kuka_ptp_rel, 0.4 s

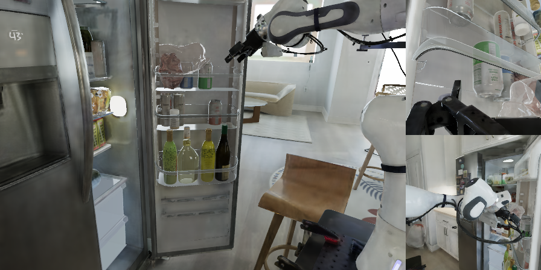R joints 76 -45 -93 -103 -43 151 -8, 660 -377 1210, 76 -5 -64, 6 100 -1, 87. Camera 76 626 1242, 56 -77 -30, -80 -59 3

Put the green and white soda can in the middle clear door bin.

PTP_REL {A1 1.28, A2 -4.58, A3 0.54, A4 0.23, A5 -7.09, A6 -0.11, A7 3.34}
